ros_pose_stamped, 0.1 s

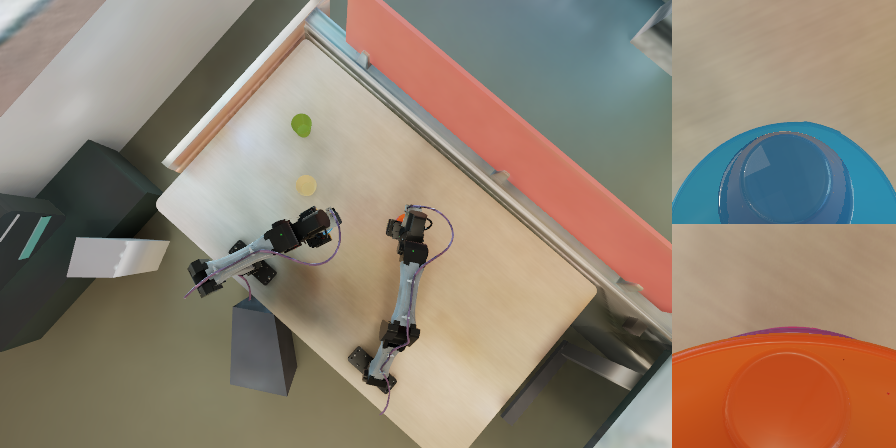R 484 -27 97, 32 19 -93, 50 -86 0, 73. L 289 194 191, 41 -17 -90, -38 -93 0, 70. Camera 280 123 1300, 4 3 -100, 66 -75 0
right_pose: {position: {x: 0.4843, y: -0.0270, z: 0.0965}, orientation: {x: -0.948, y: -0.256, z: -0.183, w: 0.049}}
right_gripper: {position: 0.0730}
left_pose: {position: {x: 0.2887, y: 0.1939, z: 0.1914}, orientation: {x: 0.956, y: -0.187, z: 0.221, w: 0.044}}
left_gripper: {position: 0.0701}

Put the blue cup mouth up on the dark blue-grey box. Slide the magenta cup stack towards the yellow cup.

right_pose: {position: {x: 0.4563, y: -0.0121, z: 0.1135}, orientation: {x: -0.940, y: -0.284, z: -0.183, w: 0.055}}
right_gripper: {position: 0.0694}
left_pose: {position: {x: 0.2482, y: 0.1666, z: 0.1842}, orientation: {x: 0.943, y: -0.253, z: 0.209, w: 0.058}}
left_gripper: {position: 0.0675}
